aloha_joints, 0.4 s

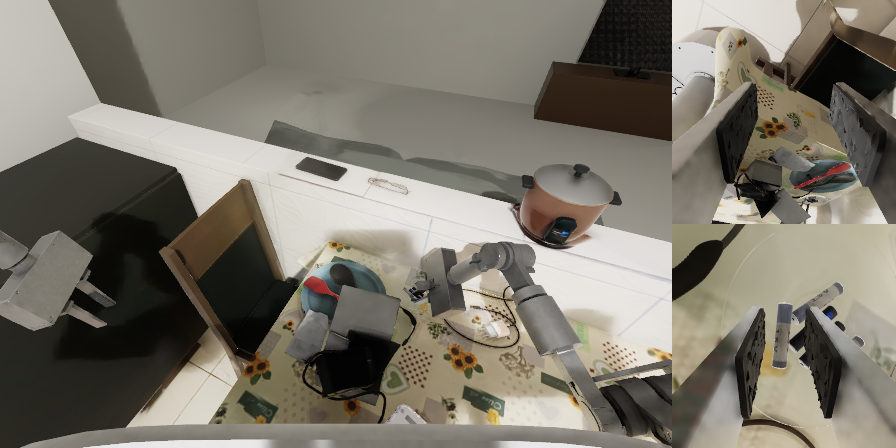R joints 137 -80 -109 -54 36 78 -83, 610 -233 39, 28 31 -91, 96 -1 29, 21. L joints -111 -54 97 -114 -62 116 -129, 434 515 245, 4 -29 -96, 99 12 0, 42. Torso joints 343. Base. Camera 60 2 850, 73 1 -68, 0 -100 -1
[-1.942, -0.945, 1.686, -1.990, -1.076, 2.020, -2.246, 0.45, 2.383, -1.392, -1.904, -0.947, 0.629, 1.362, -1.455, 0.22, 0.343, 0.000, 0.000, 0.000]

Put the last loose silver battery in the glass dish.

[-1.942, -0.945, 1.686, -1.990, -1.076, 2.020, -2.246, 0.45, 2.392, -1.384, -1.897, -1.021, 0.625, 1.439, -1.424, 0.23, 0.343, 0.000, 0.000, -0.001]
